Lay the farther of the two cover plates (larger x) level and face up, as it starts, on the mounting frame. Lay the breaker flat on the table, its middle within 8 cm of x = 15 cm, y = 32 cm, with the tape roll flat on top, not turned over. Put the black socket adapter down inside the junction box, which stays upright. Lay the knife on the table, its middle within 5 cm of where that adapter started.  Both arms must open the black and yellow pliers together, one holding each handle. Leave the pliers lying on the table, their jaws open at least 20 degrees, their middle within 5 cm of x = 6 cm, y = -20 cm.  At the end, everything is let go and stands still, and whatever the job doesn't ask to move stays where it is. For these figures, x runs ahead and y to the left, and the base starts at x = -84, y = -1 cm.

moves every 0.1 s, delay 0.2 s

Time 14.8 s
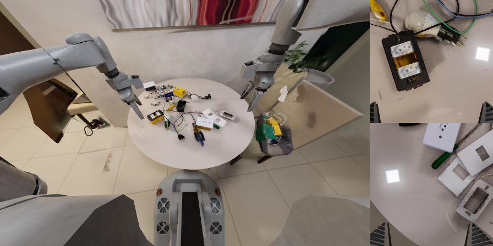C551 R579595359501600501498499600093e620506286 L429616366516598507536501407119e386518286 E500551

B522501500
B523501500
B523501500
B523502500
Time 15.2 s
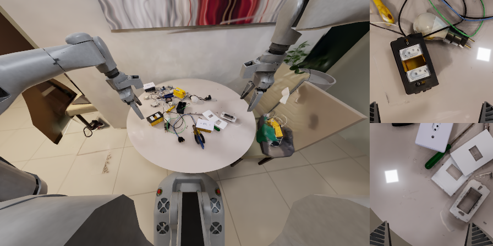C550 R586594360501600501499499600093e626506287 L435616369516598507535501406119e392518289 E500551

B523502500
B523502500
B522502500
B522501500
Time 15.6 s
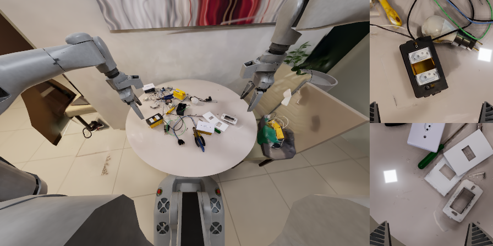C550 R583594364501600501497499600093e624505291 L432615370516598507536501407119e390517289 E500551

B522501500
B522501500
B523501500
B523502500
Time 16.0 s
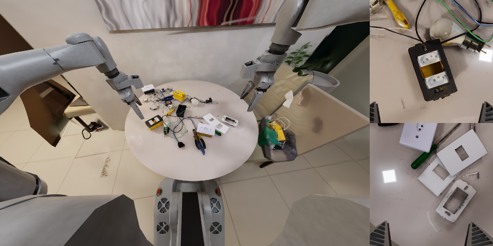C552 R582595361501600501498499600093e622507288 L431617369516598507535501406119e388519289 E500551

B523502500
B523502500
B523502500
B523501500
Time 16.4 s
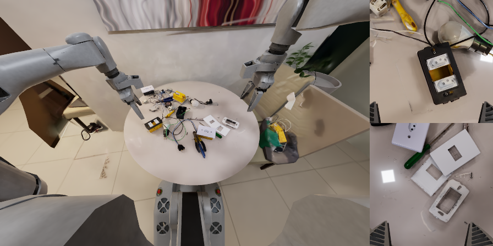C551 R583593360501600501498499600093e624504288 L432615368516598507536501407119e390516287 E500551

B523501500
B522501500
B522501500
B522502500
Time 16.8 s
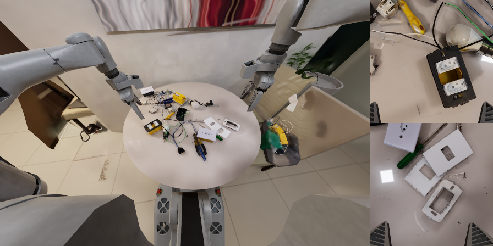C551 R584596361501600501499499600093e624508288 L433618370516598507535501406119e390519290 E500551

B517502500
B513502500
B508501500
hold
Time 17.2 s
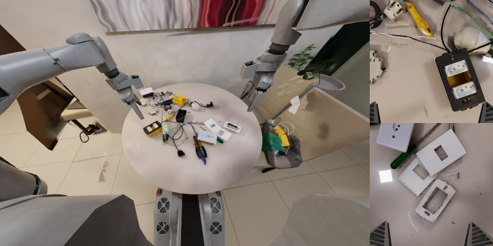C551 R582597359501600501498499600093e623509286 L432619367516598507535501406119e389520287 E500551

hold
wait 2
R500500502500499500500e500500501
R500500509502497499500e499501502
R500500518504493498500e498502504
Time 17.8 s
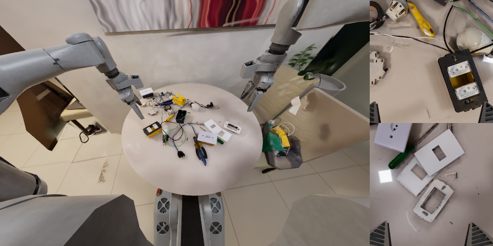C551 R582597359501600501498499600093e623509286 L432619367516598507535501406119e389520287 E500551

R499500528507490497500e497502505
R497501535509487497500e496503506
R494500541511483496500e495504508
R490499545511480495500e494505510
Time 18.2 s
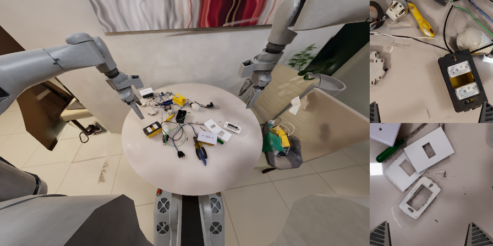C551 R582597367504600509488492599093e622509288 L432619367516598507535501406119e389520287 E500551

R484498547512478495500e492506512
R479499547512476494500e492507513
R473501544511473494500e490509514
R467503540510471493500e490510515
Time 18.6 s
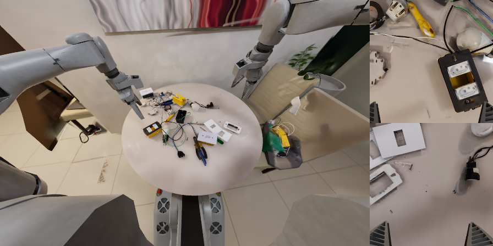C551 R578595386506596528460477589093e619511292 L432619367516598507535501406119e389520287 E500551

R462506534509470493500e489512515
R458511526508469493500e489513515
R456516517506468493500e488514514
R455521507503467493500e487515514
